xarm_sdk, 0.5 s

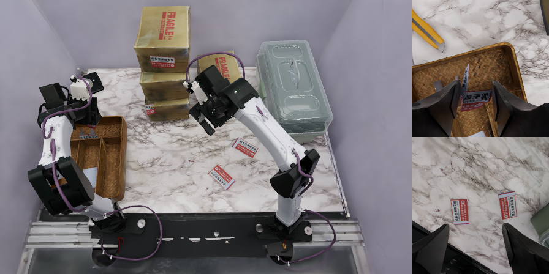R 299 -35 245, 33 28 -90, 75 -66 6, 69. L 368 427 157, 71 -10 -70, -13 -99 2, 40. Camera -133 -19 982, 46 1 -89, 4 -100 1
right.set_servo_cartesian([299.5, -34.6, 245.2, 176.0, -25.2, 50.1])
right.set_gripper_position(712)
left.set_servo_cartesian([368.5, 426.7, 156.7, 178.5, -45.8, -6.3])
left.set_gripper_position(411)

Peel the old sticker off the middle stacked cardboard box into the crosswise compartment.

right.set_servo_cartesian([263.8, -41.9, 175.8, 177.5, -11.4, 48.6])
right.set_gripper_position(727)
left.set_servo_cartesian([368.5, 426.6, 156.8, 178.4, -45.8, -6.3])
left.set_gripper_position(304)
